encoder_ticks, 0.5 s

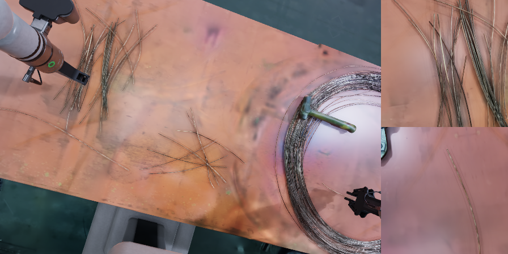R joints 20 71 -105 -40 -111 -69 250, 276 -574 43, 4 -11 -99, -100 9 -5, 13. L joints -51 -69 141 59 83 70 -187, 372 302 91, -1 -11 -99, -14 -98 11, 12. Camera 295 80 709, 7 -14 -99, 28 -95 15
2280,2856,852,1591,788,1265,4890,13,1463,1260,3649,2716,2995,2846,-84,12

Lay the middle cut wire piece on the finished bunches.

2259,2790,869,1505,807,1202,4927,13,1381,1195,3700,2902,3085,2835,-25,13
